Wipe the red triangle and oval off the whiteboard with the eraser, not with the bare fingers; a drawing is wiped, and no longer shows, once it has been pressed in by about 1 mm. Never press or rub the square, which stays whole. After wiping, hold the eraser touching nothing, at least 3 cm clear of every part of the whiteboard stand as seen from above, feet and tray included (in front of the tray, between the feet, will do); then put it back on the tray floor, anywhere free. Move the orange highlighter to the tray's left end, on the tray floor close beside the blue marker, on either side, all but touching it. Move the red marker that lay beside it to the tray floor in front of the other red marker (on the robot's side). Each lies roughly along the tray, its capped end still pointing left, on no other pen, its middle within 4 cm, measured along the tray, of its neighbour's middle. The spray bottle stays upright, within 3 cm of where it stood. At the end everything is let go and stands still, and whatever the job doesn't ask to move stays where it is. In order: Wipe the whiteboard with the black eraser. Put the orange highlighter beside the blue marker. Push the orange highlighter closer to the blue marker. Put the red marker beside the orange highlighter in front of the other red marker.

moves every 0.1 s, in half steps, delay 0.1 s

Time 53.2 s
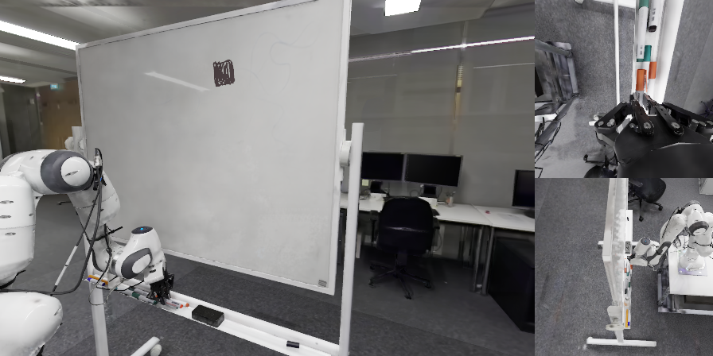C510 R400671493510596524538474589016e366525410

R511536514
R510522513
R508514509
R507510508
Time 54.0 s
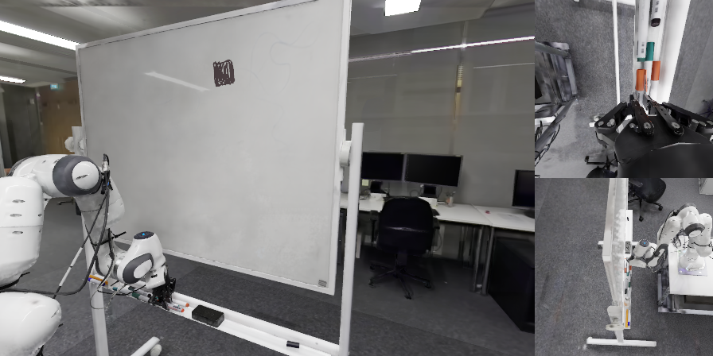C510 R401676494510597524539474588016e367528415

R502506503
R501504502
hold
hold
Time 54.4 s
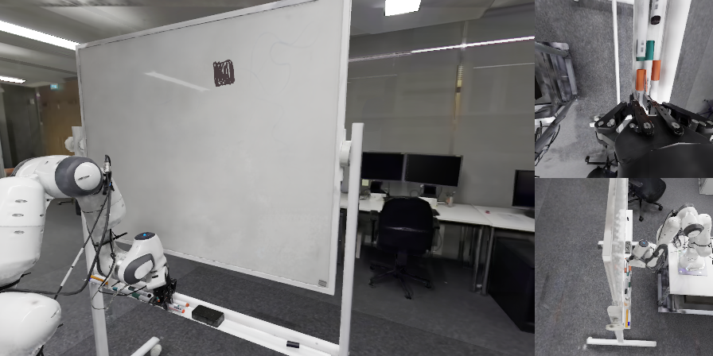C510 R402677495510597524540474588016e367529416

hold
hold
R500498500500500500514
R500498500500500500505
R500498500500500500505
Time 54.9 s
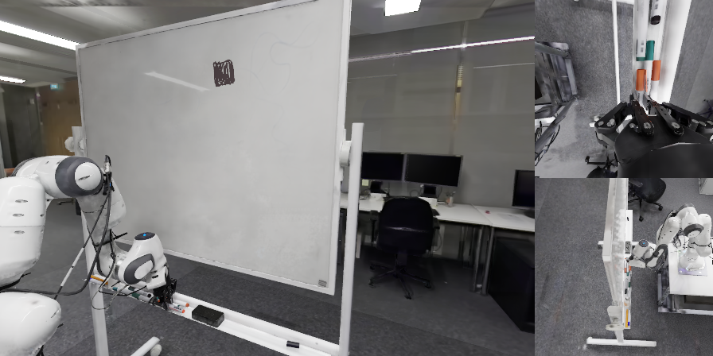C510 R402677495510597524540474588019e367529416

hold
hold
hold
hold
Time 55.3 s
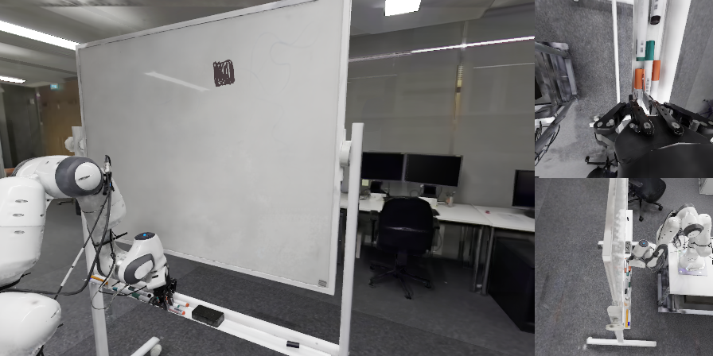C510 R402677495510597524540474588021e367529416

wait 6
R498488497
R498476492
R496458489
R491444482
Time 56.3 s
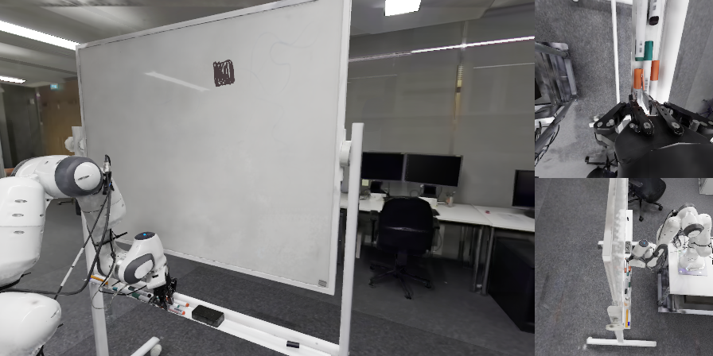C510 R402676496511596524540473588021e367528415

R483422464
R474404446
R461392420
R452384401
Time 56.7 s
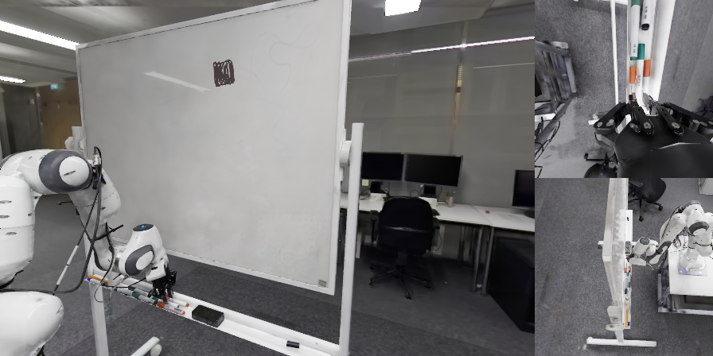C510 R402666494512596525539473588021e365524406

R451400399498502504540
R454416408499502503540
R466446432499502503540
R481472453499502503540
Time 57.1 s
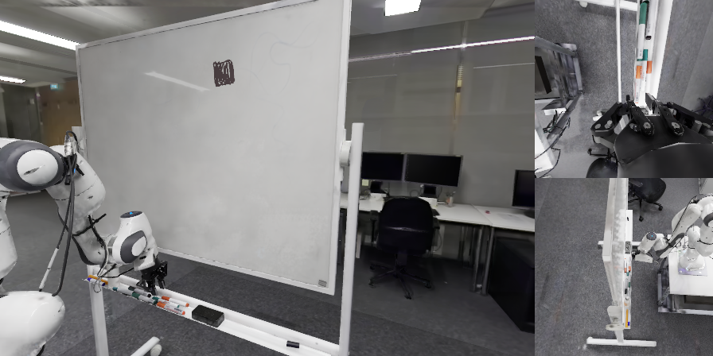C510 R396652484511596524538473588036e366518385

R490492468498502501540
R497502479497502499538
R501506483497502499529
R502504485497502499521
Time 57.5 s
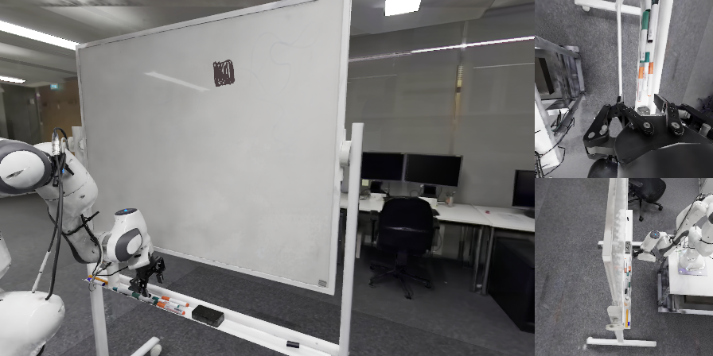C510 R394649481510596525539473588071e366517378

R502502487497502499512
R502500492
R500498496
hold
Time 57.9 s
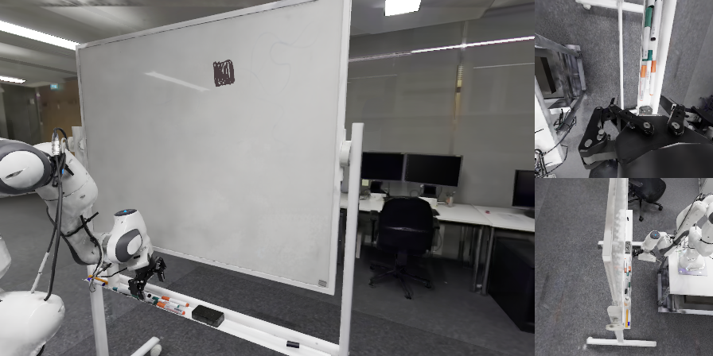C510 R395650480511597523539474588087e366517378

hold
hold
hold
hold
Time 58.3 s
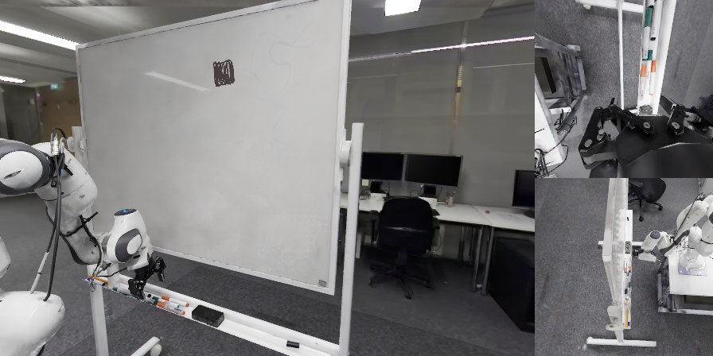C510 R394650479511597524540474588087e366517377

hold
hold
hold
hold
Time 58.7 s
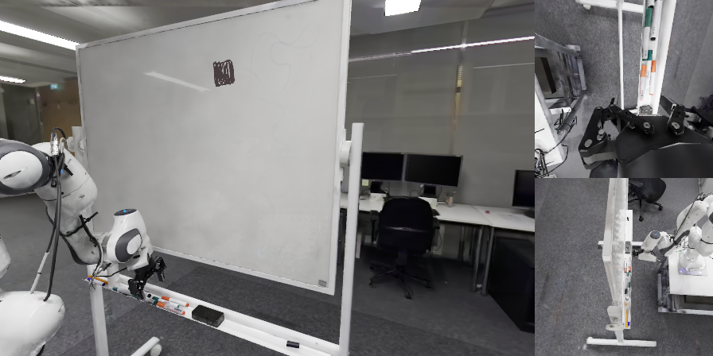C510 R394650479511597524540474588087e366517377

hold
hold
hold
hold
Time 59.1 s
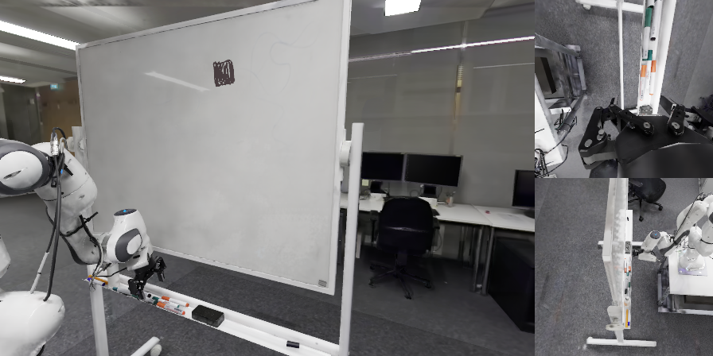C510 R394650479511597524540474588087e366517377

hold
hold
hold
hold
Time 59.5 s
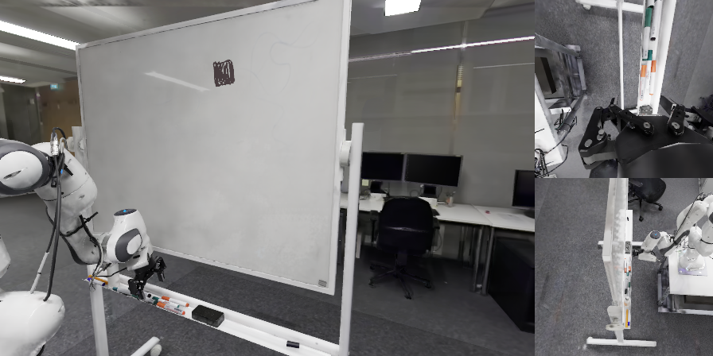C510 R394650479511597524540474588087e366517377

done
